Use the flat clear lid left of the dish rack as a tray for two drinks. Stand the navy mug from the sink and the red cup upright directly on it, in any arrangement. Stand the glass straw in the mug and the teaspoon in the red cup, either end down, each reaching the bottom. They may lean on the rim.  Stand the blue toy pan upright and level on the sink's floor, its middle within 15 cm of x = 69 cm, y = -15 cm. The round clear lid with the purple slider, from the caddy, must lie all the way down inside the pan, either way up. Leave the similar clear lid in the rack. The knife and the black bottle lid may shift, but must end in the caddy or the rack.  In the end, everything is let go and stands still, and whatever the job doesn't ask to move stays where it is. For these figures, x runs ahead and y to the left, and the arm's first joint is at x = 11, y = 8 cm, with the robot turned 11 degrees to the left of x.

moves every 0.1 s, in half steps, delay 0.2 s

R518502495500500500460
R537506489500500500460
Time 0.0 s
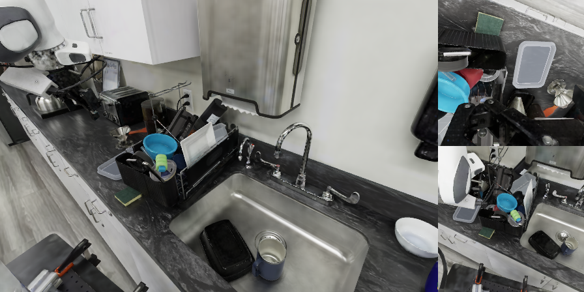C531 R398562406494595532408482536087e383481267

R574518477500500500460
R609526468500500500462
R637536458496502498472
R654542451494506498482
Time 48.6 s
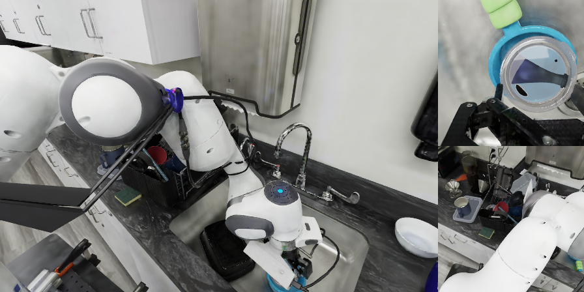C531 R551669348520598509434507575084e461524330

R518536505
R518536507
R516530507
R516526507
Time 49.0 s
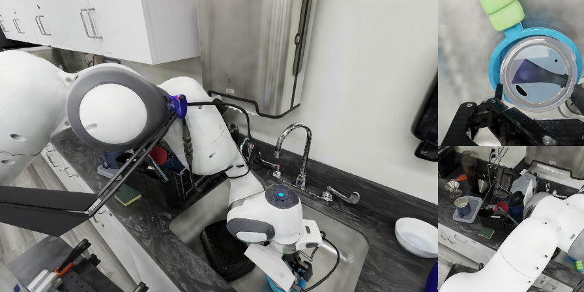C531 R552672347520598508434507575084e462526330

R516522507
R516518507
R516518505504502500514
R514518505
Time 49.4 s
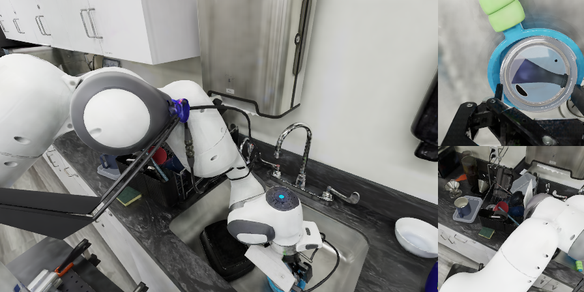C531 R552673347519598508434507575084e463527330

R512518503
R508514503
R504508502
hold
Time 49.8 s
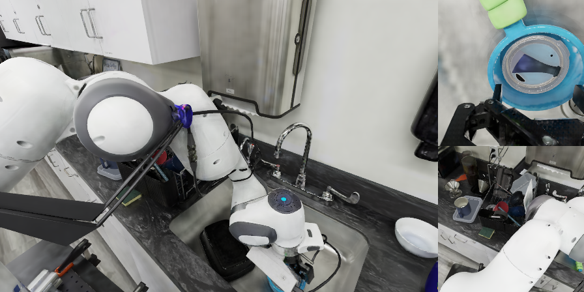C531 R553674348519598510435505576087e464529329

hold
hold
R498496498
R498496498
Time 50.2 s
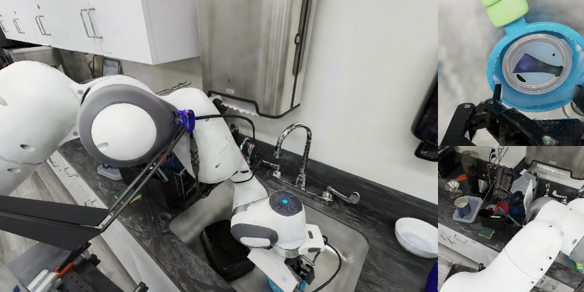C531 R554676348519598510435505576087e465530329

R498496498
R498496498
R498498498
R498498498
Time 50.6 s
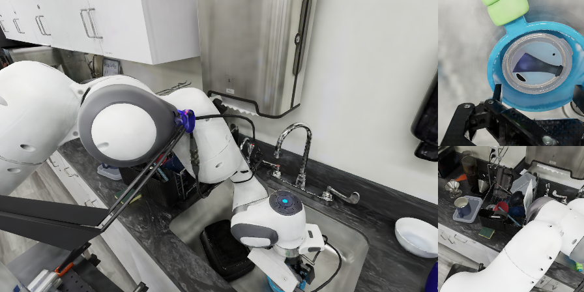C531 R554675348519598510435505576087e465530329

R498498498
R498498498
R498498498
R498498498
R498498498
R496498498
R496498498
R496498500
R496498500
R496498500
R496498500
R496498500
R496498500
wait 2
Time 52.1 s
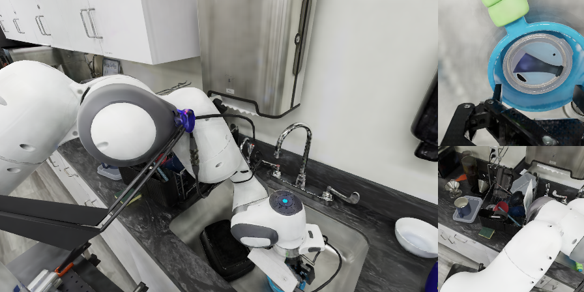C531 R554675348519598510435505576087e464530329

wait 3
R500482500
R500466500
R490430505500498502460
R479400513502498504460
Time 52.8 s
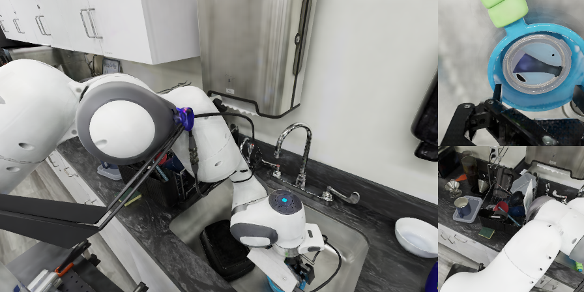C531 R554674348520598510435506576087e464529329

R454372527503496510460
R433354535505496512460
R417344540507494517466
R407344541507494517476
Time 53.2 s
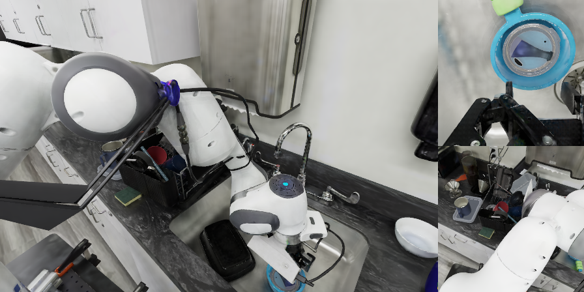C531 R553662350519598510434505575058e459519329

R403346541507494517486
R401348539507494517500
R401352541507494517500
R401352543507494517500
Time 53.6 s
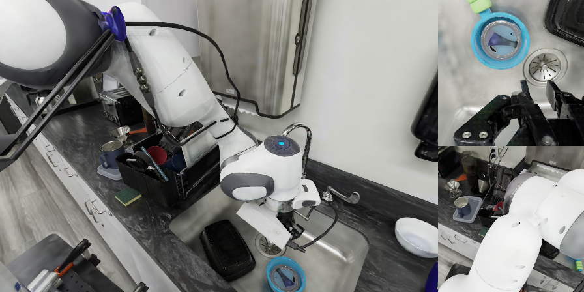C531 R542639357512598514432498573029e447502326

R403354545507492517500
R402356547507492517500
R402360549509492517500
R402362549509492517500
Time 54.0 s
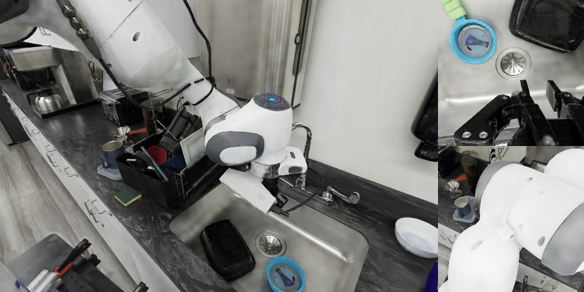C531 R529618365504598517430491571029e433490320

R400366553509492515500
R398368555507492515500
R393374561507494513500
R391380566505494510500
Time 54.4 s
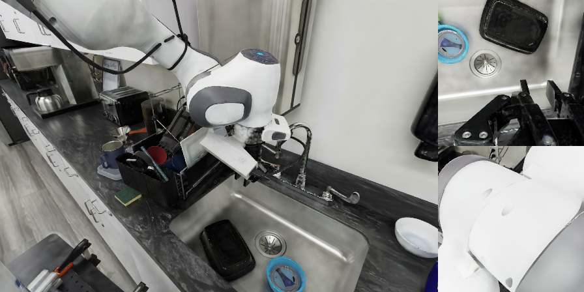C531 R514599373495598521429482568029e421482312

R385390570505494508500
R380398574505494508500
R374414577505494508500
R370428579505494508500
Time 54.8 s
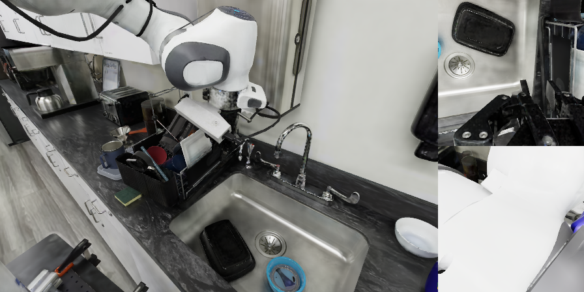C531 R498582382488596524429475565029e411478304

R364450583505494508500
R360468586507494511500
R357488590509494513500
R357500592509494515500
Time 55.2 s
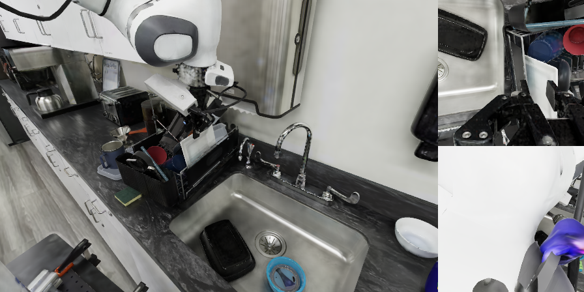C531 R478572394484595525428471563029e403476299

R363518592511494517500
R369532597513494515500
R391556589513496513500
R410576580511496511500
